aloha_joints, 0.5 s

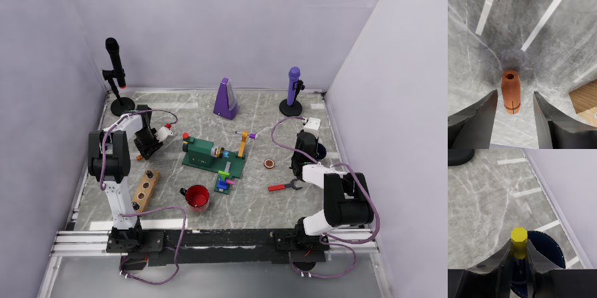R joints 2 86 31 32 33 -8, 377 -387 118, 80 -52 -31, -42 -84 33, 15. L joints -2 119 83 -54 4 58, 371 319 26, 2 -8 -100, -86 -51 2, 45. Camera -165 17 978, 51 -4 -86, -2 -100 3
[-0.031, 2.069, 1.443, -0.936, 0.070, 1.014, 0.51, 0.040, 1.508, 0.538, 0.565, 0.578, -0.133, 0.17]

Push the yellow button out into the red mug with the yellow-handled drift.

[0.179, 1.881, 1.244, -0.775, 0.459, 1.192, 0.51, 0.040, 1.516, 0.518, 0.620, 0.572, -0.139, 0.00]
